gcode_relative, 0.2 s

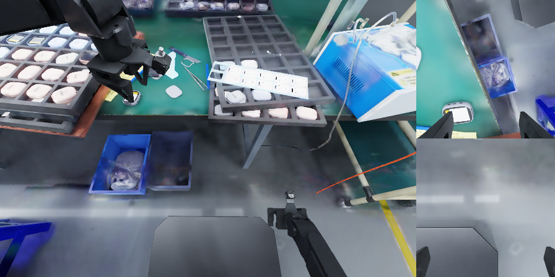R 306 -272 -362, 43 -1 -90, 0 -100 1, 99. L 508 195 121, -1 0 -100, -94 33 0, 54. Base. Camera 219 25 399, 50 1 -87, 1 -100 -1

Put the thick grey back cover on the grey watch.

T1 G91 G1 X0.0 Y0.0 Z0.0 A0.0 B0.0 C0.0 S100.0
T2 G91 G1 X0.0 Y0.0 Z0.0 A0.0 B0.0 C0.0 S55.9
M100 (base) 9.8 -1.5 0.0
